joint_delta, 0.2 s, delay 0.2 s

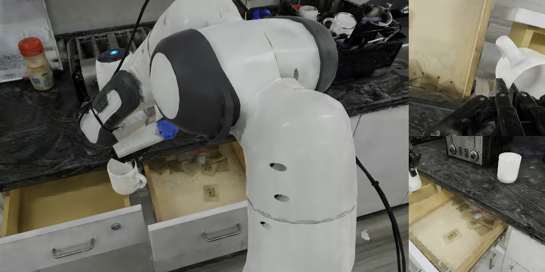R joints -5 25 18 -116 -14 142 9, 591 138 32, 3 -1 -100, -22 98 -1, 7. Camera -114 160 773, 70 -22 -68, -30 -95 0

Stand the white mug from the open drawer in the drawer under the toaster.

R628608456599501496773493
